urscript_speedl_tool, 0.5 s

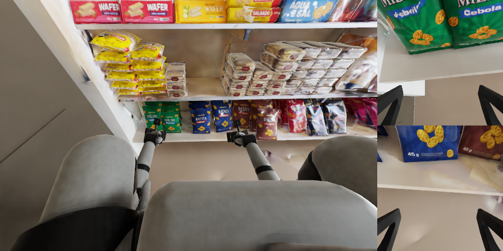R 333 633 519, 10 69 72, 98 -19 4, 89. L -232 621 527, -15 66 73, 97 24 -2, 89. Base. Camera 415, 0 72 70, 100 0 0

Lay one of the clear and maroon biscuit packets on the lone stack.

speedl(in_tool([0.000, 0.000, 0.000, 0.00, 0.00, 0.00]), a=5) # right
rq_move(3) # right
speedl(in_tool([0.000, 0.000, 0.000, 0.00, 0.00, 0.00]), a=5) # left
rq_move(2) # left
set_base([0.022, 0.029, 0.000])
